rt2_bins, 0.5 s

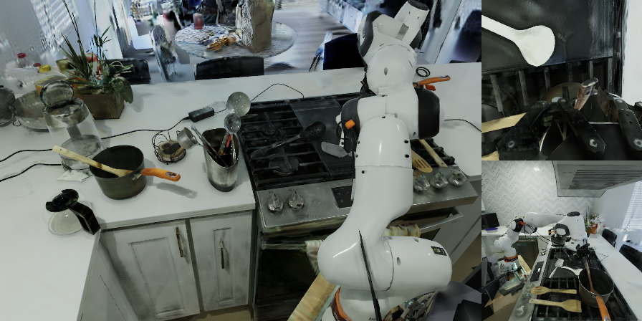R 342 -740 187, 29 -15 -95, 66 -69 31, 44. Camera 0 452 769, 49 -58 -65, -77 -64 0

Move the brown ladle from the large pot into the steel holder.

0 128 128 129 128 128 126 251
